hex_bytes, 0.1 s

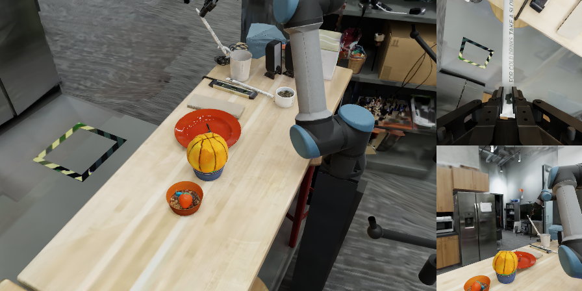R -62 746 1608, -56 83 -1, 3 1 -100, 12. Camera 1051, 0 68 73, 100 0 0

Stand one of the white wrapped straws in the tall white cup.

84C7F26E18A57808B7FF5
